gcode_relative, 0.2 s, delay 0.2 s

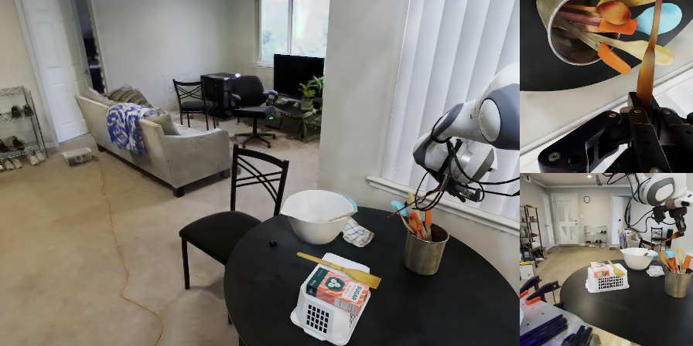R 715 -355 373, 50 -26 -82, 86 26 44, 8. Camera -114 534 904, 87 -25 -41, -28 -96 -1

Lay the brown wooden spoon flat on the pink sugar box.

G91 G1 X-9.5 Y21.6 Z-4.7 A4.4 B0.1 C-3.1 S0.1
